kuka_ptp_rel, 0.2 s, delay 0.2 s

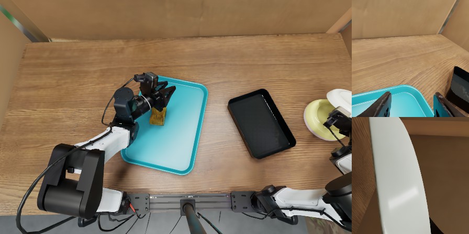R joints -61 97 37 45 -31 -98, 294 -588 168, 87 -46 -19, 17 -7 98, 14. L joints -11 95 35 47 36 -13, 399 69 173, 66 -73 -17, -66 -67 35, 40. Camera 66 36 788, 33 1 -94, -2 -100 -2

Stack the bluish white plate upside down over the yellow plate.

R: PTP_REL {A1 0.43, A2 5.85, A3 -0.21, A4 6.80, A5 0.17, A6 0.63}
R: GRIP(0.0)
L: GRIP(40.3)
